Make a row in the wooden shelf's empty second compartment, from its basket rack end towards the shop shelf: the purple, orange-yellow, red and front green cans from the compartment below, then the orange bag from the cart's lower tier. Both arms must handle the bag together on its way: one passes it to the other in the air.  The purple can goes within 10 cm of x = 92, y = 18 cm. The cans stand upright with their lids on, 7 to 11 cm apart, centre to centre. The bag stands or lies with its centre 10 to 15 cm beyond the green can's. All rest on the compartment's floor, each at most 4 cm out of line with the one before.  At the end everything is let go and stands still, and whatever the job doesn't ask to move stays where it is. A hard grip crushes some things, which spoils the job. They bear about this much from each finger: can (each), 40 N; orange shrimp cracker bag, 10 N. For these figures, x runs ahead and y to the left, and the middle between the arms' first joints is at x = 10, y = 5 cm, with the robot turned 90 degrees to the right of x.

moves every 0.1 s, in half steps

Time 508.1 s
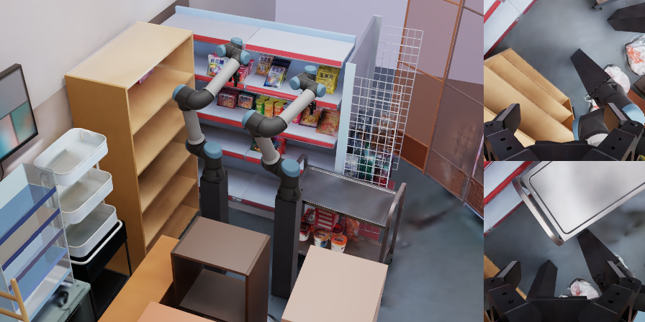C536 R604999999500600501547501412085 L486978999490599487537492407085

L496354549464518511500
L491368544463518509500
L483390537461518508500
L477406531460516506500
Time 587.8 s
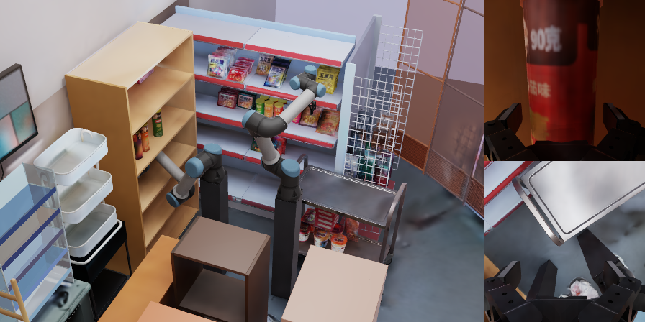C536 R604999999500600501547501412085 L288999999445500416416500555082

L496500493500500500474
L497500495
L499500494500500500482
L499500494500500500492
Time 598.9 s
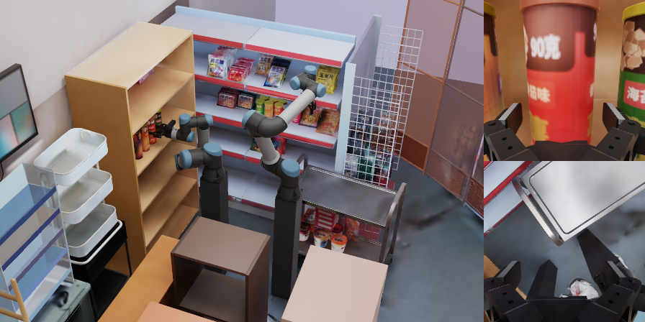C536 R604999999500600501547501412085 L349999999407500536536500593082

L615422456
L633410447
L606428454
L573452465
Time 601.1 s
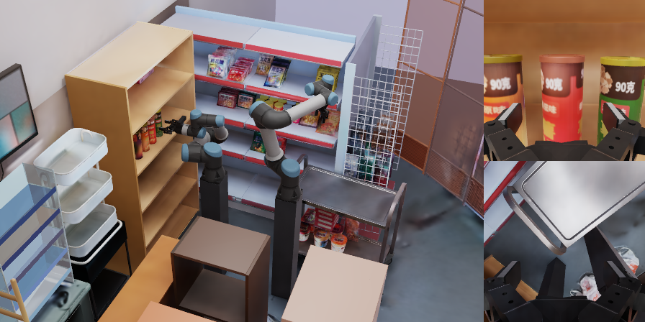C536 R627999999487599502536506407085 L366999999407500536536500593082

R668666461507526529500
R675688434510532532500
R640654441509526527500
R651684414514532529500
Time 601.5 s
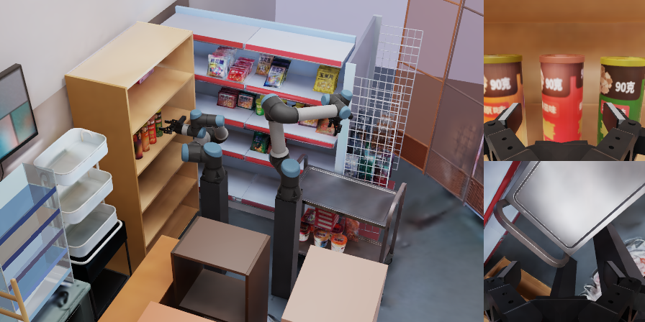C536 R647999999476597507524513404085 L366999999407500536536500593082

R652710383520536530500
R619672399517530525500
R617700369523536527500
R606720343530542527500
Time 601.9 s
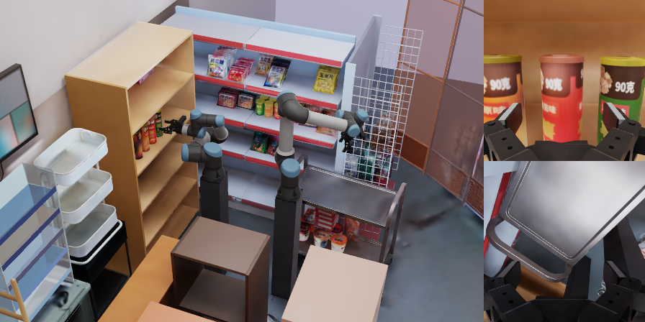C536 R663999999467593518509522403085 L366999999407500536536500593082

R578680368524536523500
R567702344530542521500
R544716327536550520500
R528674361531540515500
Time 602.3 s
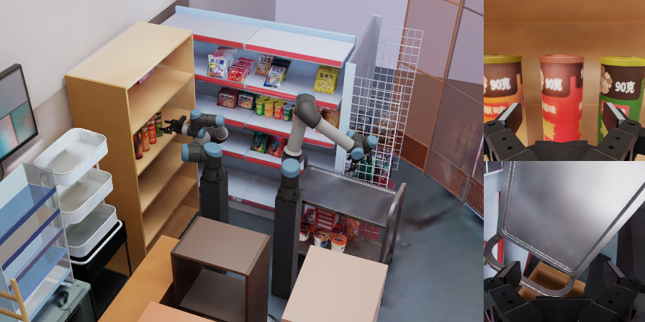C536 R673999999463586535490534406085 L366999999407500536536500593082

R510688345536548513500
R486694341542554512500
R482652374533544508500
R463660373538552505500
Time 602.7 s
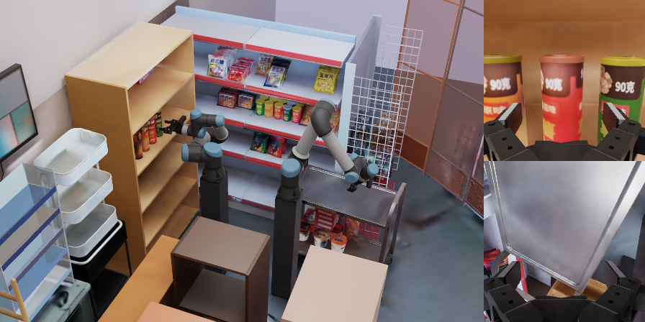C536 R673999999468577555470546417085 L366999999407500536536500593082

R446658380542558502500
R431660384547566496500
R419652395549572491500
R414634415548576486500
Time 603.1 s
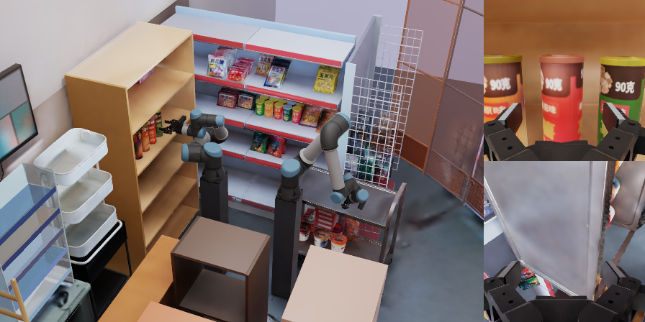C536 R666999990485566574451560437085 L366999999407500536536500593082

R417610435547578482500
R426586455542578479500
R441562470537576476500
R454540481533572475500
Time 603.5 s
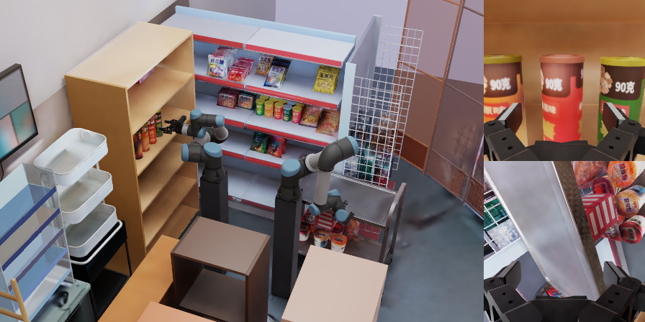C536 R657999984515551585441573466085 L366999999407500536536500593082

R468524488527568477500
R479510491523562478500
R490500492517554479500
R496494493514546482500
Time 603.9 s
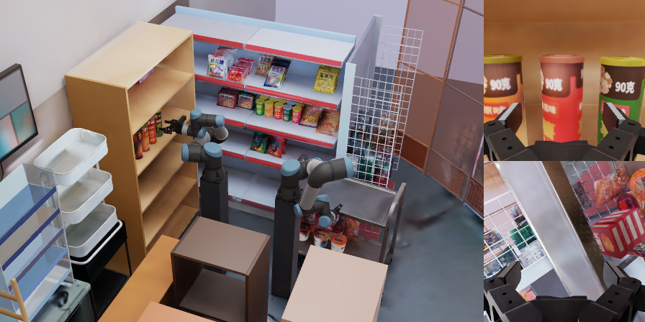C536 R653999982541540582443581489085 L366999999407500536536500593082

R500492494511536485500
R501492496508526490500
R501494498504518493500
R501496498503510497500
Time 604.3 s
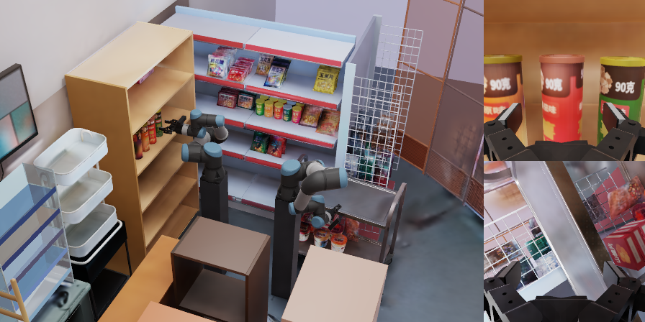C536 R653999981553535577446584499085 L366999999407500536536500593082

R500496500501506498500
hold
hold
hold
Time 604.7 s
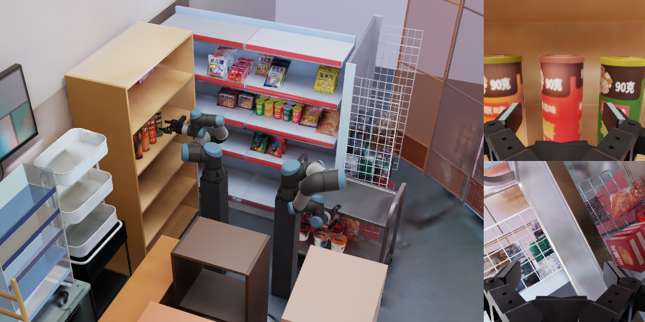C536 R653999981555534576447585500085 L366999999407500536536500593082

hold
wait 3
R501506498
R507516494497494495500
R514534488493490489500
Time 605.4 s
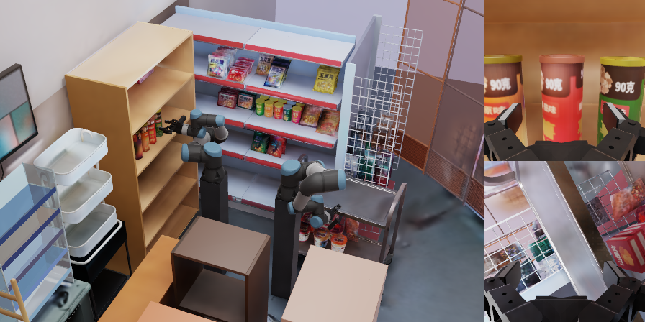C536 R654999981555534576447585500085 L366999999407500536536500593082

R522556482487482481500
R533580475482476472500
R546604472476468463500
R560624470473462453500
